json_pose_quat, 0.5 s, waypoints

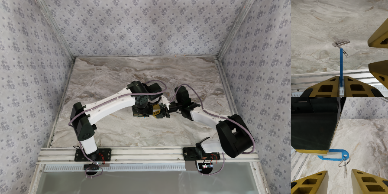R 194 -31 158, -9 97 -24, 100 9 -3, 25. L 166 12 169, 1 -8 -100, -3 -100 7, 2. Camera -177 0 947, 51 0 -86, -1 -100 -1
{"right": {"position": [0.194, -0.031, 0.158], "rotation": [0.463, -0.539, -0.574, -0.406], "gripper": 0.025}, "left": {"position": [0.166, 0.012, 0.169], "rotation": [0.038, 0.999, -0.016, 0.007], "gripper": 0.002}}

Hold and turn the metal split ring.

{"right": {"position": [0.202, -0.024, 0.153], "rotation": [0.450, -0.549, -0.570, -0.414], "gripper": 0.026}, "left": {"position": [0.169, 0.012, 0.170], "rotation": [0.038, 0.999, 0.028, 0.015], "gripper": 0.000}}
